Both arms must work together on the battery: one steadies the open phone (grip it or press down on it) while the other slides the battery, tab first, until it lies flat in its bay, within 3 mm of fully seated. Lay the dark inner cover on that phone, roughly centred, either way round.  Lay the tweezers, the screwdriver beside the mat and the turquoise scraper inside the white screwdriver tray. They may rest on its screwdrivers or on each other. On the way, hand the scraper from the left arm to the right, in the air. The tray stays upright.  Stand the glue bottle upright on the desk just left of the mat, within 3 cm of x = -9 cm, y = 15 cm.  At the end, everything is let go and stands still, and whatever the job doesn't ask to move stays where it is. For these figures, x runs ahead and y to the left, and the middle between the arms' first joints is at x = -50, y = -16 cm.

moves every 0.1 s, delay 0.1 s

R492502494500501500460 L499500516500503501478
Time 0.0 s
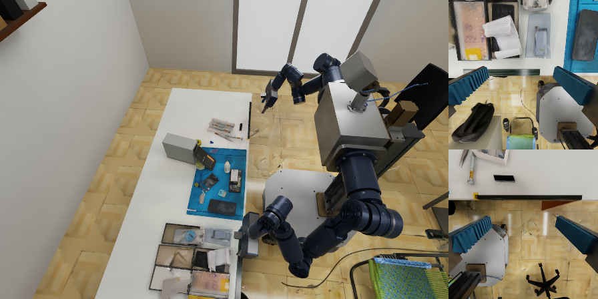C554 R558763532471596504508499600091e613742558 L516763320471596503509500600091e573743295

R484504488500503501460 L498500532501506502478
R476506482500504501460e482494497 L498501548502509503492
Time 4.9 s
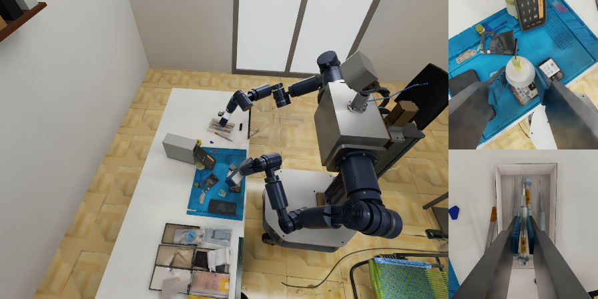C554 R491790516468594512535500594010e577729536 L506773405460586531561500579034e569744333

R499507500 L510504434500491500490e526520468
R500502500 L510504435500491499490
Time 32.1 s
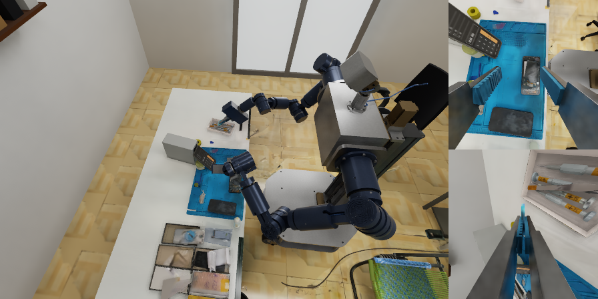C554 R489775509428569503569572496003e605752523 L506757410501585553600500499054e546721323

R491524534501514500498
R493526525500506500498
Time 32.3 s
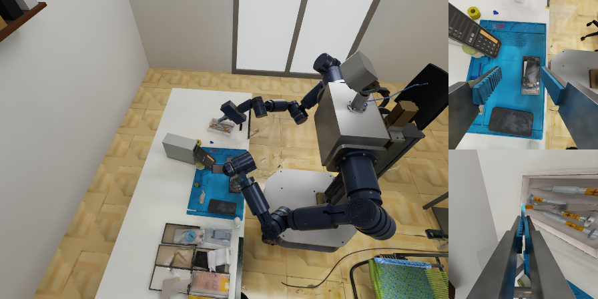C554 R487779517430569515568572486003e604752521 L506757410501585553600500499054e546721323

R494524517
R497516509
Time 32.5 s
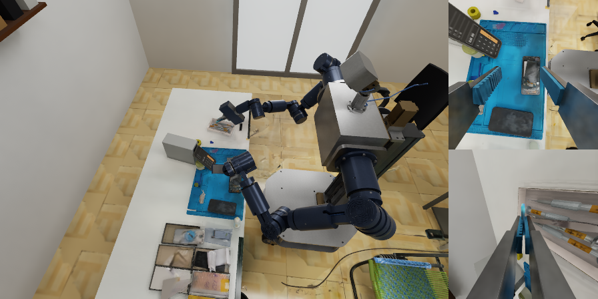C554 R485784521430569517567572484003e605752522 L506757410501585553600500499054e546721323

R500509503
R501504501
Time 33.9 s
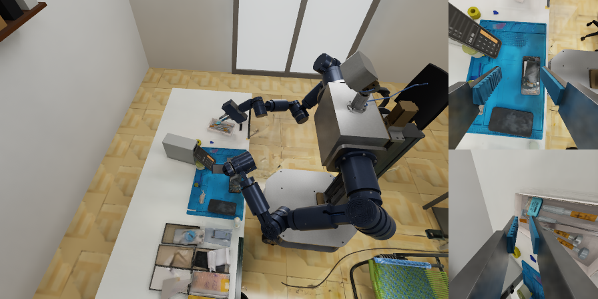C554 R491780522431570517569571484016e606752522 L506757410501585553600500499054e546721323

R512470482496487473500
R505474484495489477500
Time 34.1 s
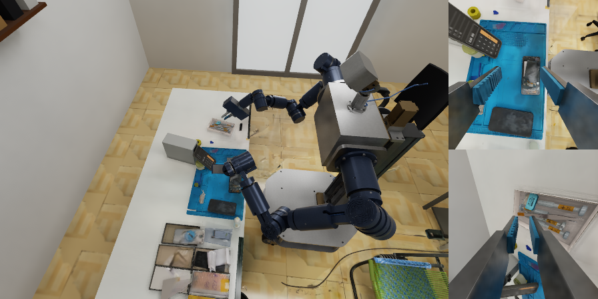C554 R495774518442581511580559488016e598748522 L506757410501585553600500499054e546721323

R502480488496492484500
R502491494498496492500
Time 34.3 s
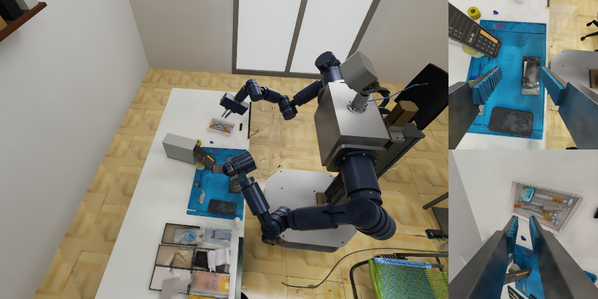C554 R496769515454589505588546493016e586741522 L506757410501585553600500499054e546721323

R499496498
hold
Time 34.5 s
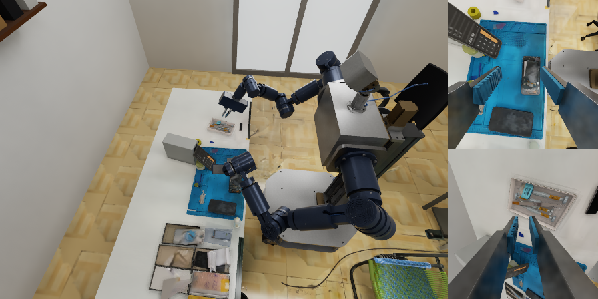C554 R496767514458591503590543494016e583738522 L506757410501585553600500499054e546721323

hold
hold
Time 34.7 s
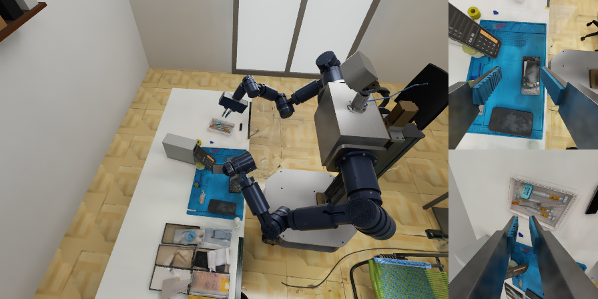C554 R496767514458591503590542494016e583738522 L506757410501585553600500499054e546721323

hold
hold
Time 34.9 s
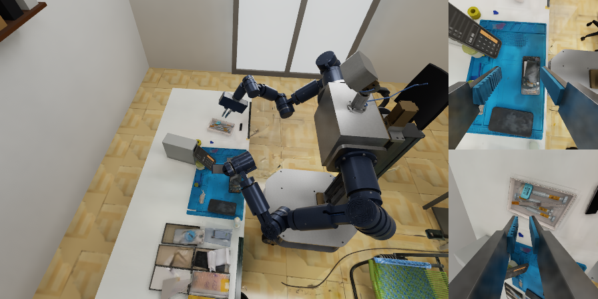C554 R496767514458591503590542494016e583738522 L506757410501585553600500499054e546721323

hold
hold
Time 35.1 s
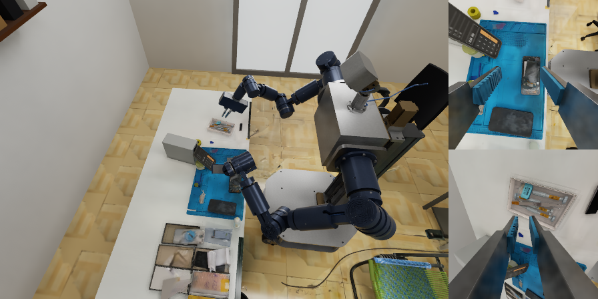C554 R496767514458591503590542494016e583738522 L506757410501585553600500499054e546721323

hold
hold
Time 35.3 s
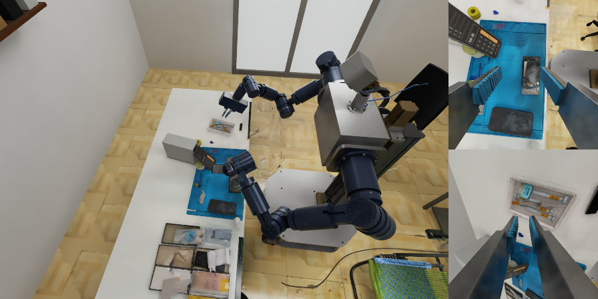C554 R496767514458591503590542494016e583738522 L506757410501585553600500499054e546721323

hold
hold
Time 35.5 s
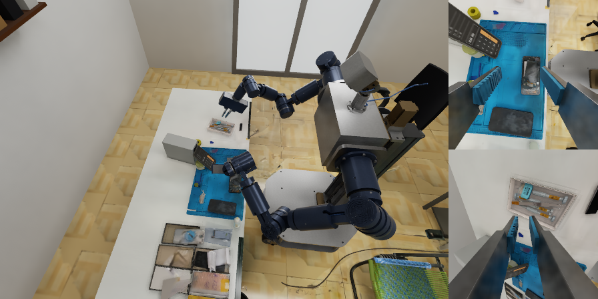C554 R496767514458591503590542494016e583738522 L506757410501585553600500499054e546721323

hold
hold
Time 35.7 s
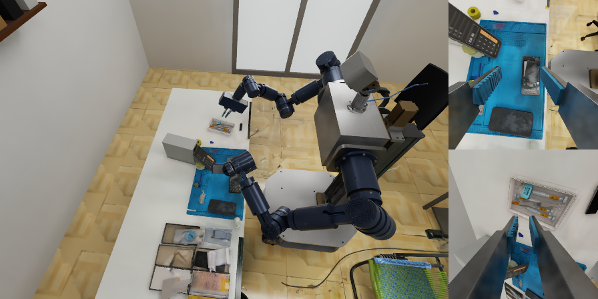C554 R496767514458591503590542494016e583738522 L506757410501585553600500499054e546721323

done
